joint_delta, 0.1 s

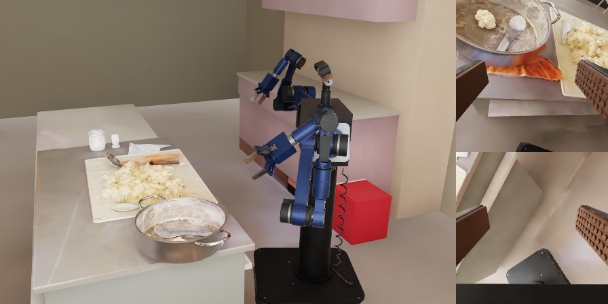R joints 98 -43 -147 -57 -143 -82, 251 -504 219, 56 2 -83, -53 -76 -37, 75. L joints -95 -67 -144 102 -129 147, 327 525 226, 79 -1 -61, 28 -88 38, 75. Torso joints 30. Base. Camera 399 2082 863, 0 -94 -34, -100 0 0

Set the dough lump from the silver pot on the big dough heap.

B509496491
